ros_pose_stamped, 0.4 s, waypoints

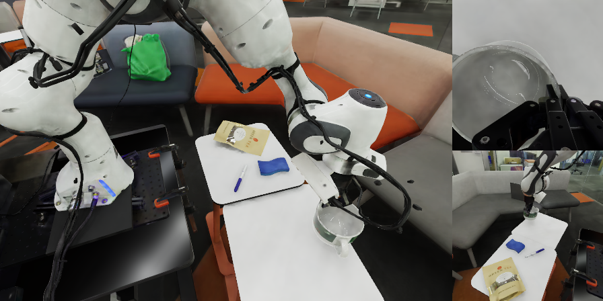R 582 -274 117, -1 -1 -100, 0 100 -1, 6. Camera 218 -551 699, 20 70 -69, 95 -32 -5
pose: {position: {x: 0.5817, y: -0.2738, z: 0.1174}, orientation: {x: 0.001, y: -1.000, z: 0.007, w: 0.004}}
gripper: {position: 0.0060}

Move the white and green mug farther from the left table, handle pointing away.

pose: {position: {x: 0.5377, y: -0.3814, z: 0.1114}, orientation: {x: 0.193, y: -0.981, z: -0.001, w: 0.000}}
gripper: {position: 0.0000}
